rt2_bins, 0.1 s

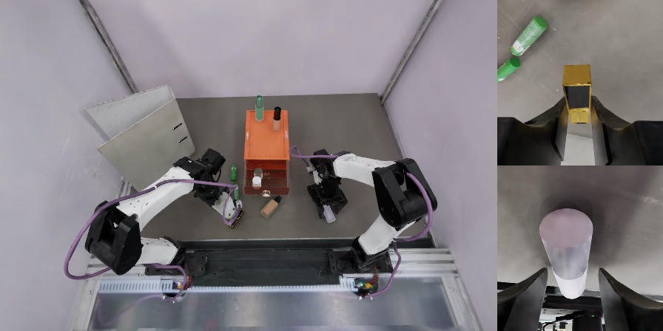R 176 -231 14, -13 -4 -99, 26 -96 1, 55. L 215 185 90, 4 -20 -98, -78 61 -15, 22. Camera -155 30 924, 51 3 -86, -1 -100 -4

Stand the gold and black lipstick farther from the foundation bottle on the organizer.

0 128 128 128 128 128 128 87 133 124 136 116 129 137 255
